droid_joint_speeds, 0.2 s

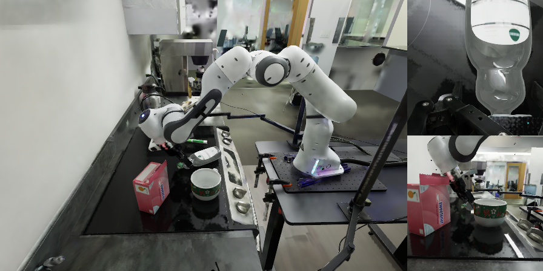R joints 4 49 0 -82 -14 102 -21, 592 -10 26, -44 -27 -85, -53 85 1, 85. Camera 533 835 670, -2 -86 -50, -100 2 0

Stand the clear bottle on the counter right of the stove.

[0.01, -0.03, -0.01, -0.09, -0.02, 0.08, 0.03, 0.00]
